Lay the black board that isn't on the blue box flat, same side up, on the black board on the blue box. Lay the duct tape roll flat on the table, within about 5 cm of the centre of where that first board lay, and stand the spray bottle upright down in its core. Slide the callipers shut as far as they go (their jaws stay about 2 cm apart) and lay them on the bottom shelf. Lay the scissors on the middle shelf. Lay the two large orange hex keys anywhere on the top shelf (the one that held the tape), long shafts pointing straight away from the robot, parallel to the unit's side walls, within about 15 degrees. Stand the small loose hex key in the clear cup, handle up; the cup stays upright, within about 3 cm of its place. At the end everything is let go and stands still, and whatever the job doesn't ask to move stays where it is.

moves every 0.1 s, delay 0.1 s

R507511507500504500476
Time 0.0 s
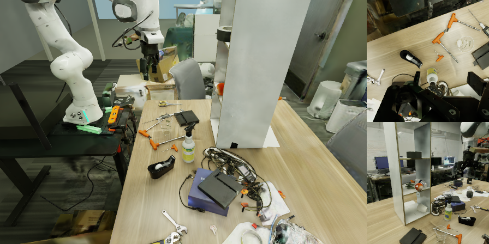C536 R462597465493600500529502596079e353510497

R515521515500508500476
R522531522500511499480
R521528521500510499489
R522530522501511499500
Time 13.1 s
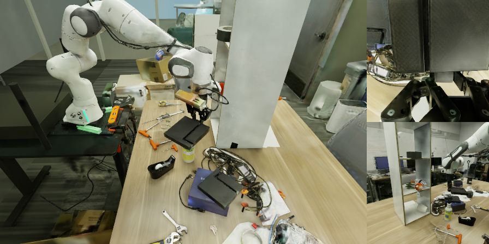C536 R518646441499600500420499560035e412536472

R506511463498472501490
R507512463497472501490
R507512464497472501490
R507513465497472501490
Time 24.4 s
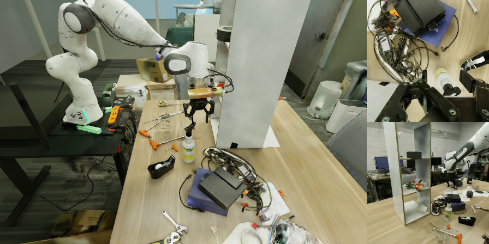C536 R519637435508598481401505488058e406531473

R488443540510529500500
R495442538510529499500
R499442536510529499500
R505443533510529498500
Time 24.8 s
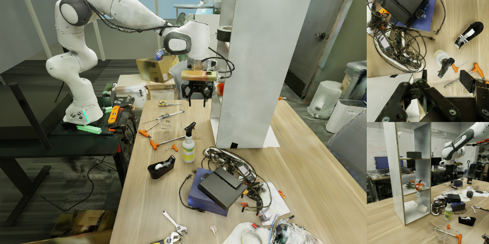C536 R517621446503599489401504515058e402525479

R509443531510529497500
R513444530510528495500
R515444531510528495500
R516443533511528493500
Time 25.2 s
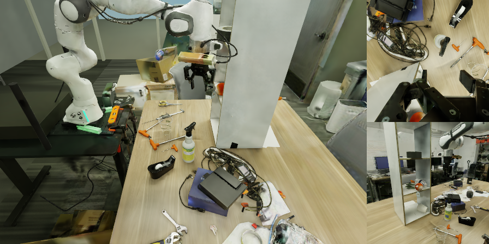C536 R519605455504600497409505540058e400524481

R516442535511528492500
R516442536510527491500
R515442537510527491500
R514442539510527490500
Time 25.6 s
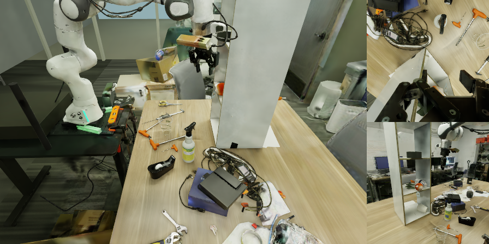C536 R526587466514599506424507565058e399522484

R513442541510527490500
R513442541509526489500
R514443541509526487500
R515443541509526486500
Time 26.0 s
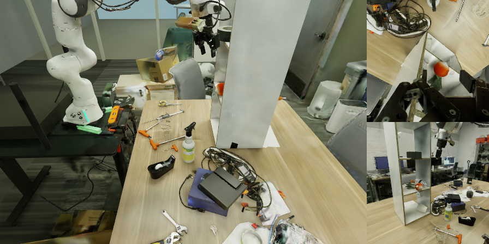C536 R530572477524597509440507580058e396520488

R514444541509526486500
R513445541509526486500
R513446541509526486500
R512446542509525485500
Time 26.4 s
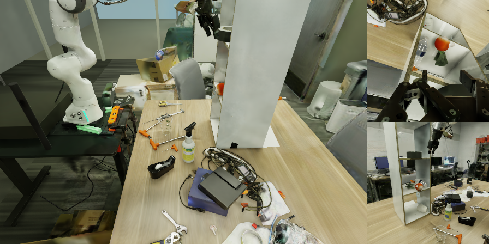C536 R535556490538592509461507592058e392517492

R512446541509525485500
R512447539507525485500
R512447538507526485500
R508462525505519489500
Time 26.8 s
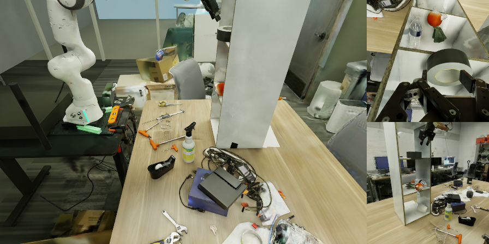C536 R539540504553585506484503599058e388515496

R505477512503512493500
R503490500502507496500
R503496493501505497500
R503497493501504498500
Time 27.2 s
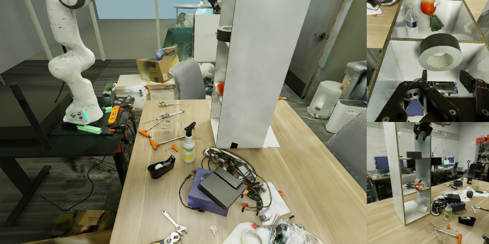C536 R540533510558581503495501600058e387515498

R502498493500503498500
R501499494
R501500496
R500501498
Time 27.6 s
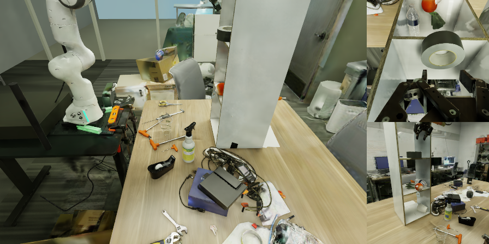C536 R541532509560580502497500600058e387515498

hold
R499502500
R498501500
hold
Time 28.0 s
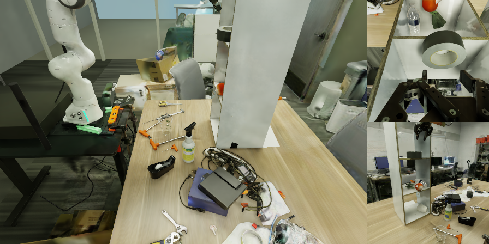C536 R541532509560580501497500600058e387515498

R498499500
R498499500
R498499500
R498499500
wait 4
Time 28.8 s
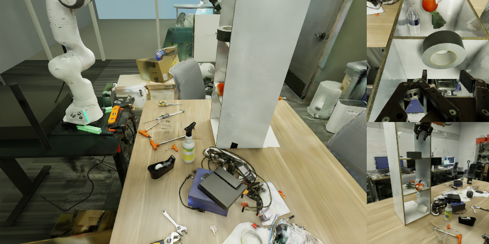C536 R540532509560580501497500600058e386514498

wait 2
R509507510501500500508
R518514520501500500508
R524518527501500500506
R532523535
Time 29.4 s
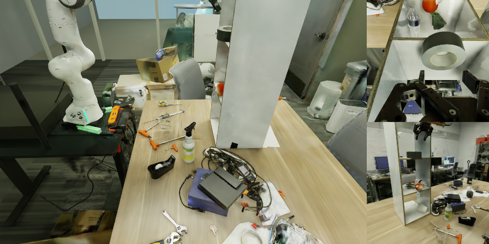C536 R541534510560580500498501600066e387515499

R537524538
R539521537
R537524532
R534526527
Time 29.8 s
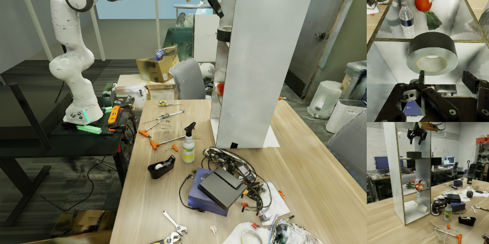C536 R547542519559581500498502600066e393517499

R529527521
R524521517
R520518512
R516515509
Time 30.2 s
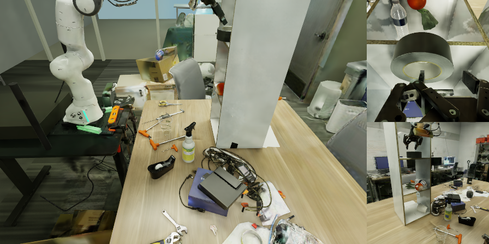C536 R553551524559581501498501600066e399520499

R514513507
R512513506
R510510506
R510510506
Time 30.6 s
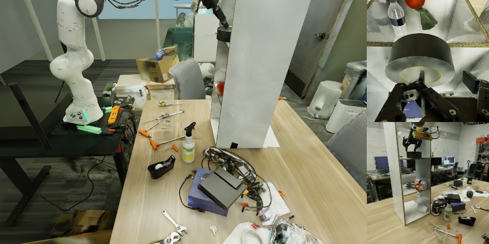C536 R555553525559580501497501600066e400521499

R510509506
R511510506
R511511506
R511510506
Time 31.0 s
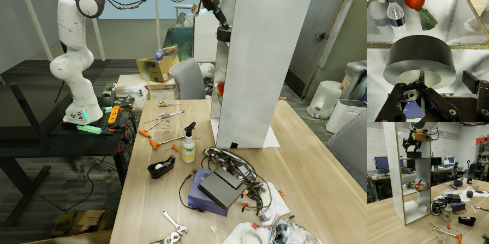C536 R556555525559580501497501600066e401522499

R510508506
R509506506
R508504506
R507503506
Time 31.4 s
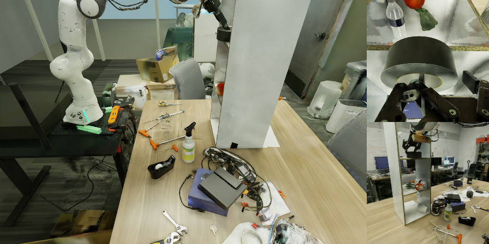C536 R556557525559580501497500600066e402522499

R506502505
R506501503
R505499501
R504497499
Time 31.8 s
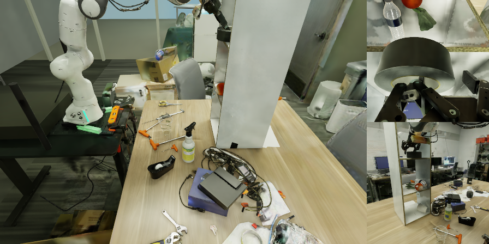C536 R557558526560580502497500600066e403523499

R502497499
hold
hold
hold
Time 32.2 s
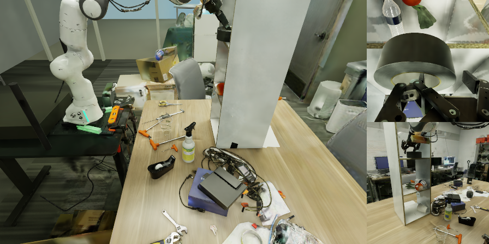C536 R559557526560580502498499600066e404523499

R498501500
R498501500
R498501499
R498501499
R498501499
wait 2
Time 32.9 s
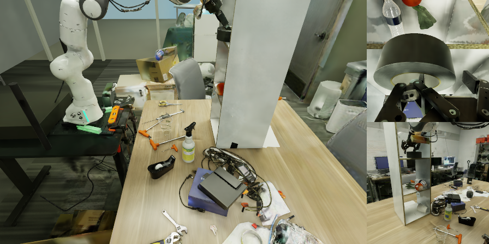C536 R558558526560580502498499600066e404523499

hold
R499500500499500500460
R499500500499500500460
R499500500500500500460
R499500500500500500460
